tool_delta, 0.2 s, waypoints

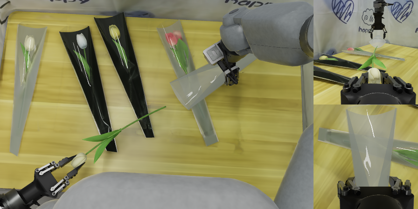R 189 1030 350, 0 100 0, -54 0 84, 78. L -219 1001 82, 76 24 60, 62 0 -78, 29. Camera 1122, 0 97 24, 100 0 0

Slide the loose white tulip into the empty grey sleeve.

R501501500500501501497 L500500500500500500496
